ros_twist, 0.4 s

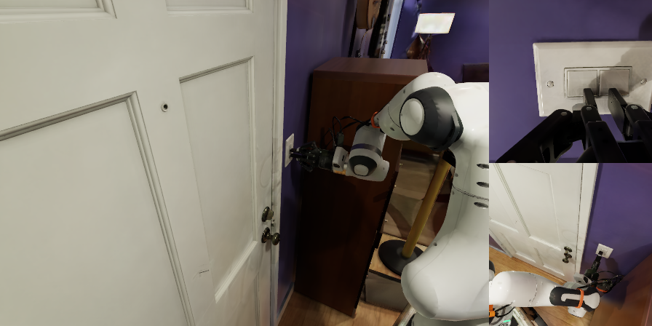R 638 -217 104, 93 36 -1, -1 0 -100, 20. Camera 24 517 609, 68 -53 -50, -63 -78 -4

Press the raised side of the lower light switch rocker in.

twist: {linear: {x: 0.023, y: 0.009, z: 0.001}, angular: {x: 0.00, y: 0.00, z: 0.00}}
gripper: {position: 0.020}
